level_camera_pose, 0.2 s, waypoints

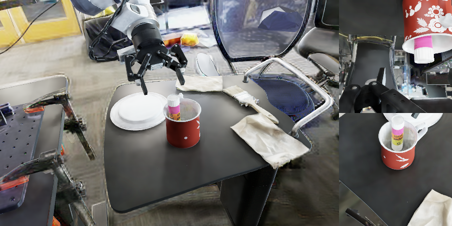R -33 285 456, 27 58 -77, 94 0 34, 88. Camera 431, -5 62 78, 100 8 0
R492571364527558423594500534088

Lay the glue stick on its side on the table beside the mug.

R492572364528558423594500534088
